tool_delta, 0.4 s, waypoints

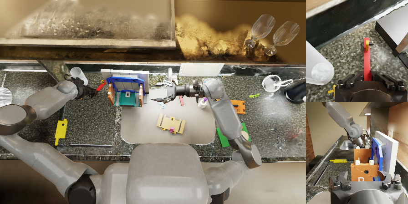R 12 1001 404, -97 26 3, 3 -1 100, 76. L -332 1202 496, 28 87 40, 83 -1 -56, 16. Camera 1217, 1 94 33, 100 -1 0

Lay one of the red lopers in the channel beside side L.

R500500500500500500499 L531500447500501500487
